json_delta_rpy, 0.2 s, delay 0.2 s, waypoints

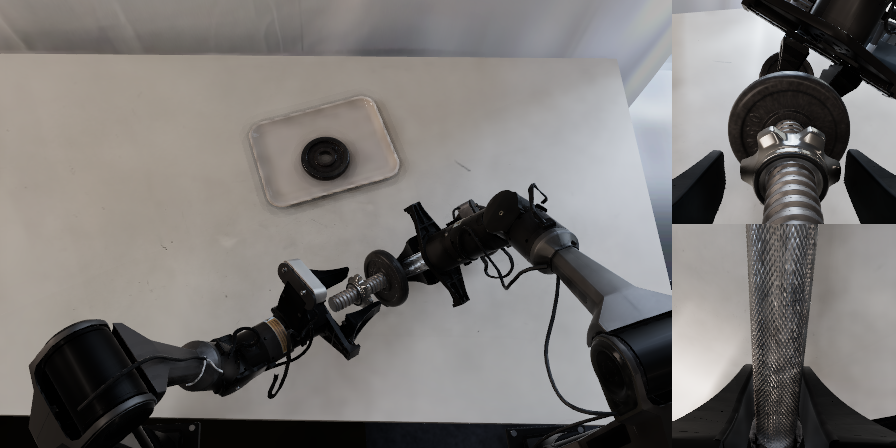R 281 -84 100, -1 53 -85, -85 -45 -27, 25. L 230 0 132, 54 -78 -33, -76 -61 21, 69. Camera -14 21 930, 41 1 -91, 1 -100 -1

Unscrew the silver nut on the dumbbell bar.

{"right": {"position": {"x": 0.0, "y": 0.1, "z": 0.0}, "rotation": {"roll": 0.0, "pitch": -0.3, "yaw": 0.2}, "grip": 0.00}, "left": {"position": {"x": -1.4, "y": -1.1, "z": -0.6}, "rotation": {"roll": 31.3, "pitch": -29.7, "yaw": -23.3}}}
